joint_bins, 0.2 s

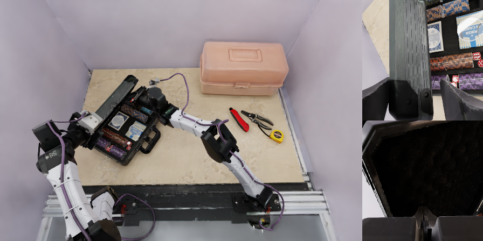R joints 49 143 118 22 -11 89, 424 274 203, 51 86 -7, -4 -6 -100, 0. L joints 33 52 55 -46 41 61, 262 363 231, 81 -27 -52, -51 -75 -42, 67. Camera -83 7 925, 47 0 -88, -1 -100 -1

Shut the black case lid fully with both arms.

128 127 125 130 128 128 0 119 116 117 135 118 126 186
